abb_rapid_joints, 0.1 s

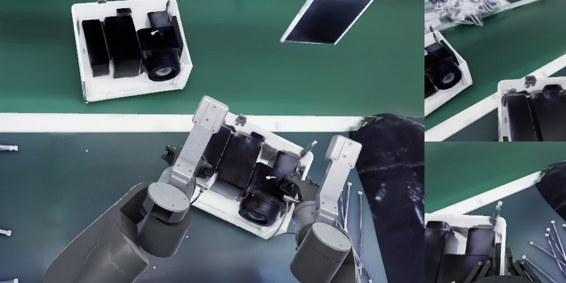R joints -21 -4 -24 -131 31 49 -71, 352 -185 140, 64 -32 -70, -45 -89 1, 14. L joints -12 29 43 -120 -58 53 40, 418 31 131, 64 -34 -69, -47 -88 0, 6. Camera 130 199 877, 37 -25 -90, -10 -97 23
T_ROB_R: MoveAbsJ [-21.3,-4.0,-23.9,-131.1,31.2,48.6,-71.0], vmax, fine, tool0;
T_ROB_R: g_MoveTo 14.4;
T_ROB_L: MoveAbsJ [-11.7,29.4,43.4,-120.0,-58.1,52.6,40.1], vmax, fine, tool0;
T_ROB_L: g_MoveTo 6.4;

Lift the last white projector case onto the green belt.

T_ROB_R: MoveAbsJ [-21.2,-4.0,-23.8,-131.4,31.1,48.5,-71.1], vmax, fine, tool0;
T_ROB_R: g_MoveTo 0.0;
T_ROB_L: MoveAbsJ [-11.7,29.4,43.3,-120.3,-58.0,52.3,39.8], vmax, fine, tool0;
T_ROB_L: g_MoveTo 0.0;
